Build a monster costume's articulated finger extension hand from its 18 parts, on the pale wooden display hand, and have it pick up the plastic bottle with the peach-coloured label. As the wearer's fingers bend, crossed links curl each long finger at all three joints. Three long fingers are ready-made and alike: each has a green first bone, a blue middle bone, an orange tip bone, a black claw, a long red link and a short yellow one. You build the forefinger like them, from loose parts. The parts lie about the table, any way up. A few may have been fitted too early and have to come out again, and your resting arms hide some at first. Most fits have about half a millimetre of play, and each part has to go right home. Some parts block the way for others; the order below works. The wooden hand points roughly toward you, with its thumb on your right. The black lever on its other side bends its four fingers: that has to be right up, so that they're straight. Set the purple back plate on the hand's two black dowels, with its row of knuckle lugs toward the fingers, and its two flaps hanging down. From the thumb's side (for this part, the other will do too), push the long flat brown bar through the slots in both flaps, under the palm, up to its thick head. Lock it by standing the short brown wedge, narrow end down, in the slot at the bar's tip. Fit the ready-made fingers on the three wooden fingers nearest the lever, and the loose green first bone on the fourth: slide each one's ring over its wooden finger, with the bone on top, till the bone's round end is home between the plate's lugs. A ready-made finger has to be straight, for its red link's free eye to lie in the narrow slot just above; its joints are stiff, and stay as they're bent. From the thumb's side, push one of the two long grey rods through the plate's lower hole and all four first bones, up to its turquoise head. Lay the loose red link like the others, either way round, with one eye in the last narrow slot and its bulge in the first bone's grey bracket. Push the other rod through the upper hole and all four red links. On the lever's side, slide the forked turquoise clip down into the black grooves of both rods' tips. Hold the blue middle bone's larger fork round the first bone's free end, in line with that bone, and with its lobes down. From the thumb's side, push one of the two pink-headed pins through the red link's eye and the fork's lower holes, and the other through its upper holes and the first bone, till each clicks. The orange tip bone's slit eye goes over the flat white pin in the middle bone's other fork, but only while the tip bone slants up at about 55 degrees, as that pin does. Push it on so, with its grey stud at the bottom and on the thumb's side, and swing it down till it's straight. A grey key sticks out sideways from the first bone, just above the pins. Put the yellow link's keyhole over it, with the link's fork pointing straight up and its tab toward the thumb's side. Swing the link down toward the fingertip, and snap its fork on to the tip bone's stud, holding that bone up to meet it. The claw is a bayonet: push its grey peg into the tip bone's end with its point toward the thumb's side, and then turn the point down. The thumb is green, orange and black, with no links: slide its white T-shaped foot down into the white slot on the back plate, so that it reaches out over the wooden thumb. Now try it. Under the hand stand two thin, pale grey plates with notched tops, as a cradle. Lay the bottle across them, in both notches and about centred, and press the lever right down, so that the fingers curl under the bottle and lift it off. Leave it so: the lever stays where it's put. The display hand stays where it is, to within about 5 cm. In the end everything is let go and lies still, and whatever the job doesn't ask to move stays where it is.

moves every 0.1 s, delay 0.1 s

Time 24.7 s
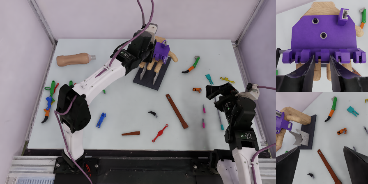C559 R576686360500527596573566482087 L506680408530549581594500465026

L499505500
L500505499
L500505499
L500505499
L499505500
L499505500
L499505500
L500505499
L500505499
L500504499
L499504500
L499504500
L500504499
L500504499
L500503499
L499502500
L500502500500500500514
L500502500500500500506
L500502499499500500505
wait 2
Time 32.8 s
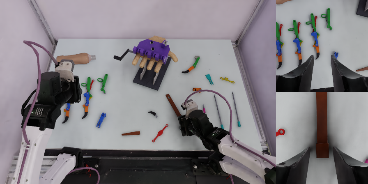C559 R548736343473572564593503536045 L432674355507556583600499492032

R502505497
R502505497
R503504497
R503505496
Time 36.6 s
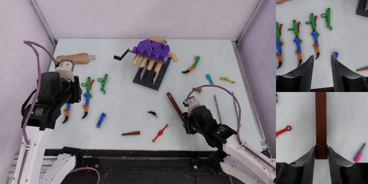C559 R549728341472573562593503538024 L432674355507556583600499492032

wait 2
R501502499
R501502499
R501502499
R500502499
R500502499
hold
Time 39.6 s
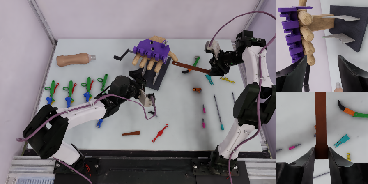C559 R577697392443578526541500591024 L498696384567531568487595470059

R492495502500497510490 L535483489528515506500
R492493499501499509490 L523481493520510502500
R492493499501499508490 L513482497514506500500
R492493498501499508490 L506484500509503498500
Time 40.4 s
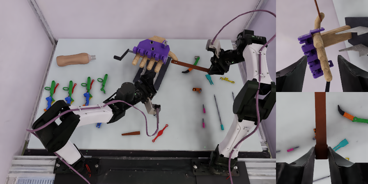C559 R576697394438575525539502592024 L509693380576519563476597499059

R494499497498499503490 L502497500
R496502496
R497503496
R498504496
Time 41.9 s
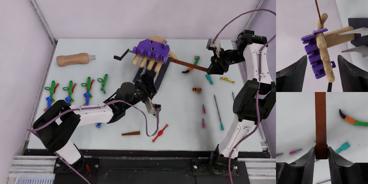C559 R575696393435572523538505592024 L509692380576517562478598501059

R494497497
R497494498502501499490
R498493499503502499490
R498493498502502499490
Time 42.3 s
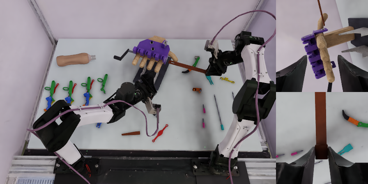C559 R573698393434572522537506593024 L509692380576517562478598501059

R498493498502501499490
R498492498502501499490
R498493499
R499497499
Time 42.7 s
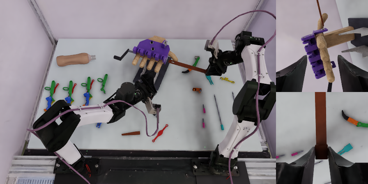C559 R573696392435572523538505592024 L509692380576517562478598501059

hold
R501504500
R502504500
R501503500
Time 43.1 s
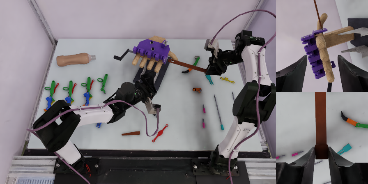C559 R572695392435572524539504592024 L509692380576517562478597500059

R501503500
R501503500
R501502500
R501502501
R500502501
R500502501
R500502501
R500502501
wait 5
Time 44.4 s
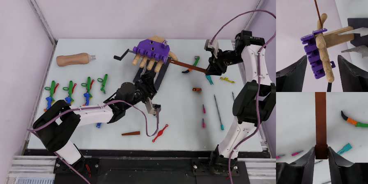C559 R572696392435572524539504592024 L509692380576517562477597500059

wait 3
R499496500
R497494501
R497495501
R497495501
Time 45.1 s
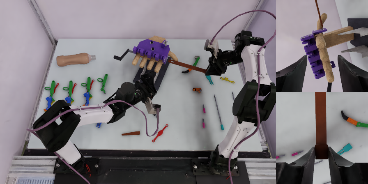C559 R572696393435572524539504592024 L509692380576517562477597500059

R498497500
R499497500
R499497500
R499497500
R499497500
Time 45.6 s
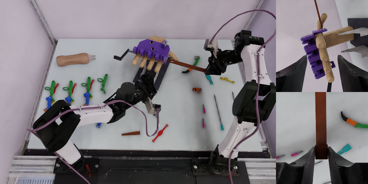C559 R572696393435572524538504592024 L509692380576517562478597500059

R499497500
R499498500
hold
hold
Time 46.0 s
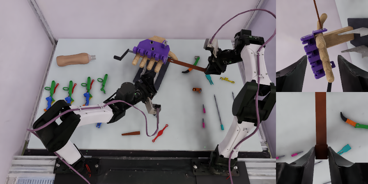C559 R572695393435572524539504592024 L509692380576517562478597500059

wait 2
R499499500
R498500501
R497500501
R496500502
R496500502
R496500502
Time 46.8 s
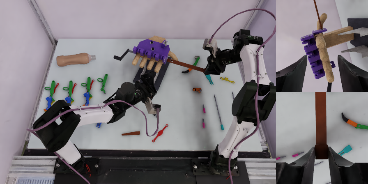C559 R571695393435572523539505592024 L509692380576517562478597500059

R496500503
R496500503
R495500504
R494500505
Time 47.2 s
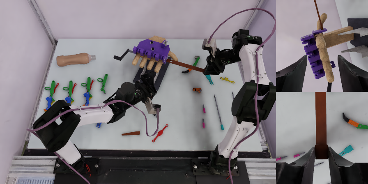C559 R570695392436573523539506592024 L509692380576517562478597500059

R493500505503499500490
R493500505503499500490
R492500505503499500490
R491500505503499500490
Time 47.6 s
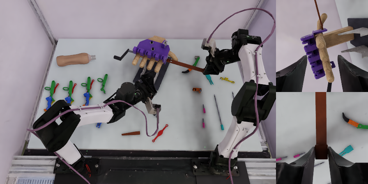C559 R570695393436573523540506592024 L509692380576517562478597500059

R492500504
R496500502
R498500501
hold
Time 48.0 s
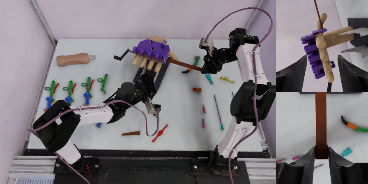C559 R568695394436573524539504592024 L509692380576517562478597500059

hold
R496500501
R493500502
R492500503
R491501503
R491501503
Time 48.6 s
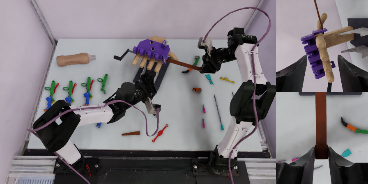C559 R566695395436573524539504592024 L509692380576517562478597500059

R492501502
R492501503
R491501503
R491501503
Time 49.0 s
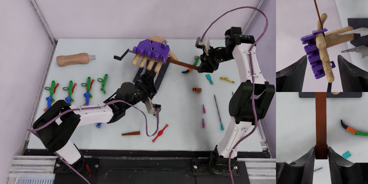C559 R564695396436573524539503592024 L509692380576517562478597500059

R490501503
R490501503
R491501503
R490501504
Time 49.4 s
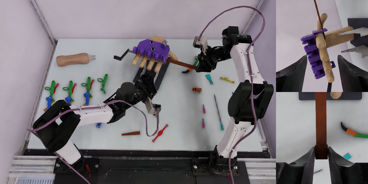C559 R562695397437574524539503592024 L509692380576517562478597500059

R490501504
R490501504
R490501504
R489501505
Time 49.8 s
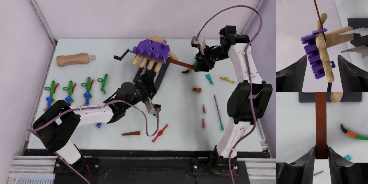C559 R560695397437574525539503592024 L509692380576517562478597500059

R489501505
R488502505
R488502506
R488502506
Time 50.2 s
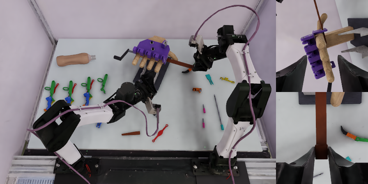C559 R557695398437574525540503592024 L509692380576517562478597500059

R488502506
R487501506
R488501506
R488501506
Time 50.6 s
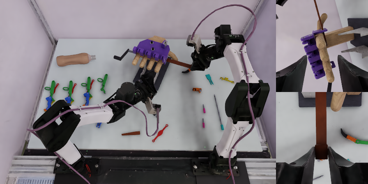C559 R555695399437574525540503592024 L509692380576517562478597500059

R488501506
R488501506500500502490
R488501506
R487501506
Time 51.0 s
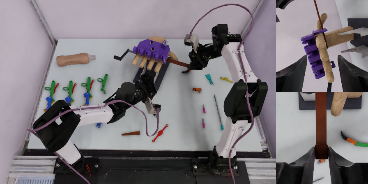C559 R553695400437574525540503592024 L509692380576517562478597500059

R488501506
R487501507
R487501507
R488501507
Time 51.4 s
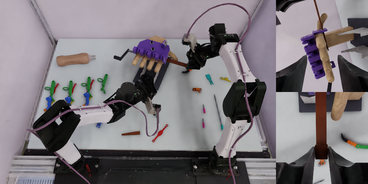C559 R550695401437574525541503591024 L509692380576517562478597500059

R487501507
R488501507
R488501506
R488501506
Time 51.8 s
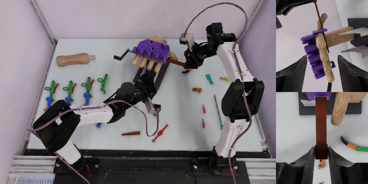C559 R548695402437574525541503591024 L509692380576517562478597500059

R487501506
R488501506
R487501507
R487501507
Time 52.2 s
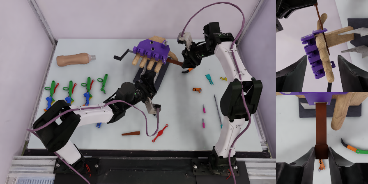C559 R546695403437574525541503591024 L509692380576517562478597500059

R487501506
R487501506
R487501506
R487501506
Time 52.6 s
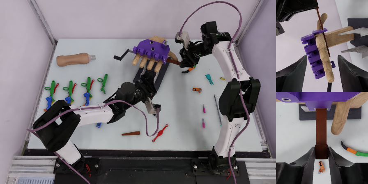C559 R543695404437574525541503591024 L509692380576517562478597500059

R487501507
R487501507
R487501506
R487501506
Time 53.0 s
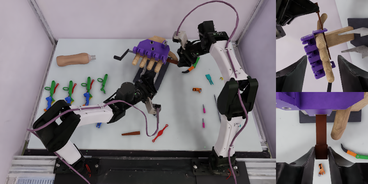C559 R541696405437574525540503591024 L509692380576517562478597500059

R487500506
R488500506
R489501505
R490501505
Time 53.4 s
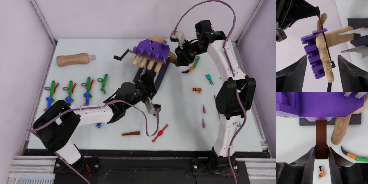C559 R539696406437574525540503591024 L509692380576517562478597500059

R491500505
R490501505
R489500505
R489500505
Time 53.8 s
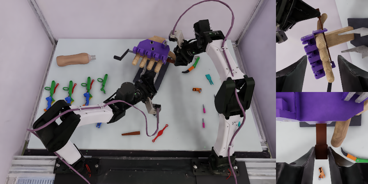C559 R537696406437574525541503591024 L509692380576517562478597500059

R487500506
R486500507
R486500506
R487500506
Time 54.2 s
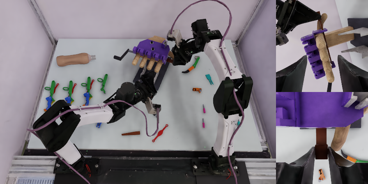C559 R535696407438574525541503591024 L509692380576517562478597500059

R484500507
R483500508502499502490
R500500500500500500490
R500500500
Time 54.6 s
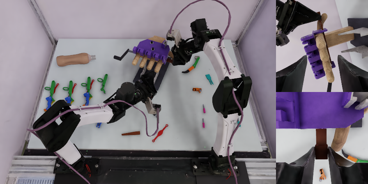C559 R535696407438575525541504591024 L509692380576517562478597500059

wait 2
R498500501
R495500502
R494500502
R492499503501499502490
R489499505
R489499505
R486499506502499502490
R483499507502499503490
R483499508503499503490
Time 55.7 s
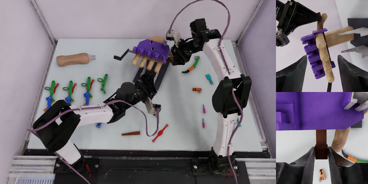C559 R535696408439575525541504591024 L509692380576517562478597500059

R482499508503498503490
R480499509503498503490
R479499509502499504490
R479498509502499504490
R480498509502499504490
R484498507501499504490
R487498506501499503490
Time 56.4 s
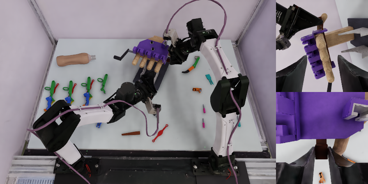C559 R531696409438575525541503591024 L509692380576517562478597500059

R488498505501499503490
R489498505501499503490
R490498504501499503490
R490498504501499503490
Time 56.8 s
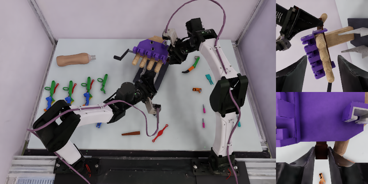C559 R531696409438574525541503591024 L509692380576517562478597500059

R491498504501499503490
R492498504501499503490
R495498503501499503490
R496498502
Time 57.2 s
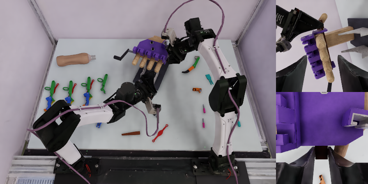C559 R529696410438574525541503591024 L509692380576517562478597500059

R497498501
R497498501
R498499501
R499499501
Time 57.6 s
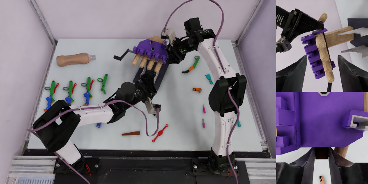C559 R529696410437573525541504591024 L509692380576517562478597500059

hold
hold
hold
R501499500501499500514
R501499500501499500506
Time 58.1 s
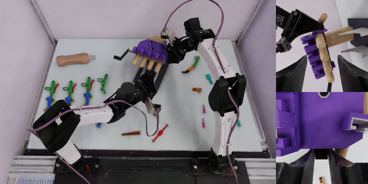C559 R528696410436573525541504591024 L509692380576517562478597500059

R501499500501499500505
R505503498
R505503498499501497500
R505503497499501497500
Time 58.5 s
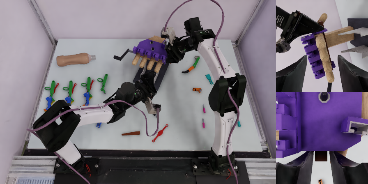C559 R527695411434571526539504592030 L509692380576517562478597500059

R505502498499501497500
R504502498
R504501498
R504501498
R504501498
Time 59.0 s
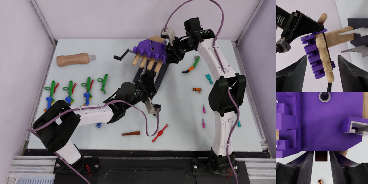C559 R527695411434571525539504592030 L509692380576517562478597500059

R504501498
R503500499
R502499500
R501498501
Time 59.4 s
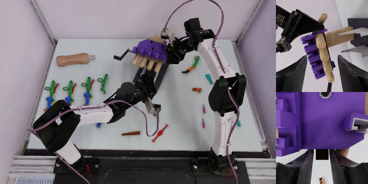C559 R528696410436572525540504592030 L509692380576517562478597500059

R500498501
R500497501
R499497501
R499497501
R499497501
R499497501
R500497502
R500497502
R500497501
R500498501
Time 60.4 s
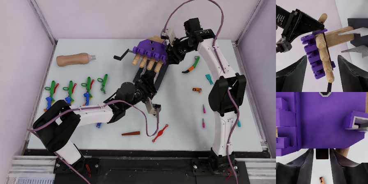C559 R528696410436573525540504591030 L509692380576517562478597500059

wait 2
R499487501 L487497507493496496500
R499476501 L475494513487491493500
R504469498 L456489519478484487500
R510478493 L441481522472478481500
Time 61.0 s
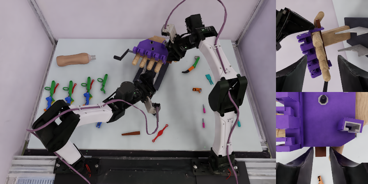C559 R528687411435570529540499592030 L506694382574520564480598493059

R518499485491500498500 L432476517469474476500
R524510480488500497500 L430480510466473474500
R513516468487499497500 L430490500465472474500
R499512456488498497500 L429497493464472474500
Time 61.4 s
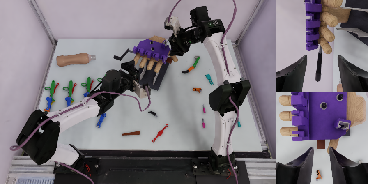C559 R531679408436571530540497592030 L487684389562522576507594467059

R485509437489496496500 L430501484465471473500
R477502426492495495500 L431501478466470471500
R472508425493494493504 L434500470468469470500
R472518431494495492500 L437499465469469469500
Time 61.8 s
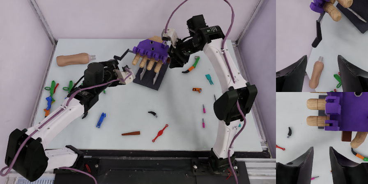C559 R527681389438576519534505594030 L466679387545531584542575449059

R470534442492495488500 L441500458471468468500
R468547449490495484500 L444501453472467468500
R463553457490494480500 L449503448474467468500
R462555460491494478500 L452504445475466468500
